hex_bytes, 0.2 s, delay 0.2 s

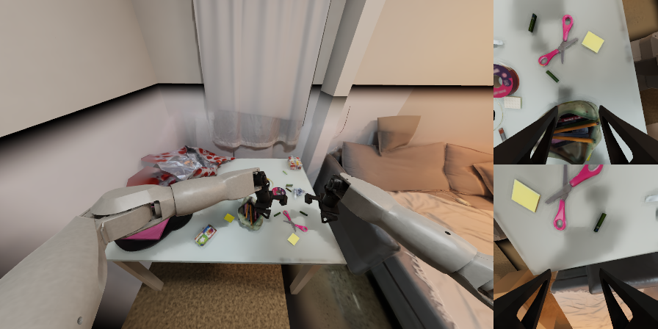R 372 625 413, -1 100 -1, 27 1 96, 77. L 106 617 424, 29 95 -9, -32 0 -95, 64. Base. Camera 733, 0 61 79, 100 0 0

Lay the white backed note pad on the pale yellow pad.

8008008008008008002728008008008008008004A187B7EF800
